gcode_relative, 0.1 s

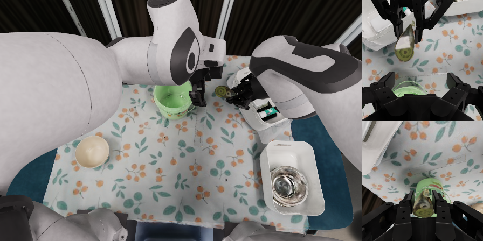R 444 -150 193, 16 50 -85, -95 32 1, 29. L 428 -55 231, -5 -35 -94, -99 12 1, 85. Camera 80 7 838, 37 1 -93, 8 -100 2

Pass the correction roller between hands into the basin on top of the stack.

T1 G91 G1 X2.5 Y-6.6 Z-1.5 A-0.2 B0.3 C-1.8 S0.1
T2 G91 G1 X-0.2 Y5.3 Z3.5 A0.0 B0.0 C0.0 S84.6
